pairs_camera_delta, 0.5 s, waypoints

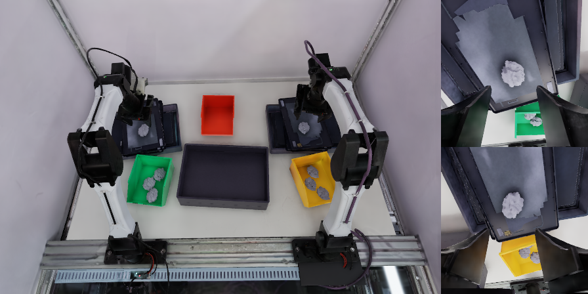R 313 -108 980, 10 18 98, 98 13 -12, 68. L -301 -93 1032, 9 22 97, 99 8 -12, 67. Camera 953, -3 -52 -85

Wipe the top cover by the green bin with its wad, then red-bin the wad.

R: rotation rx=+0.1 ry=-0.2 rz=+0.1 grip=-1 | L: position x=+1 y=+15 z=+39 rotation rx=-1.7 ry=-2.1 rz=-1.4 grip=-1
